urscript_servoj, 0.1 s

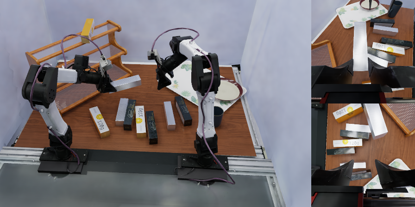R joints 19 109 99 -69 -47 -74, 340 -87 181, -11 73 -67, 99 13 -2, 75. L joints -9 82 45 0 51 33, 333 133 150, 38 -84 -38, -92 -40 -4, 40. Camera -719 -123 1005, 74 3 -67, 5 -100 1
servoj([0.3254, 1.8972, 1.7292, -1.2029, -0.8200, -1.2900]) # right
rq_move(34) # right
servoj([-0.1621, 1.4261, 0.7885, 0.0014, 0.8858, 0.5784]) # left
rq_move(138) # left

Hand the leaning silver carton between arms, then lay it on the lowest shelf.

servoj([0.1199, 1.6893, 1.4341, -1.1661, -0.8105, -1.3683]) # right
rq_move(31) # right
servoj([-0.2453, 1.3211, 0.6761, 0.2424, 0.5072, 0.2829]) # left
rq_move(255) # left
